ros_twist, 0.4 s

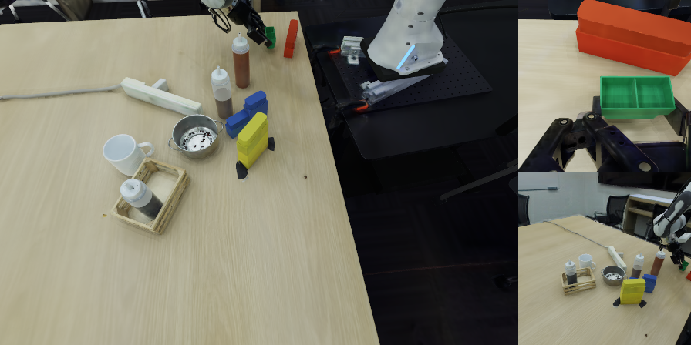R 346 -204 34, -69 8 -72, 10 100 1, 63. Camera 548 592 621, -10 -44 -89, -98 21 1

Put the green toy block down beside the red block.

twist: {linear: {x: 0.021, y: -0.015, z: 0.041}, angular: {x: 0.11, y: -0.68, z: 0.18}}
gripper: {position: 0.023}
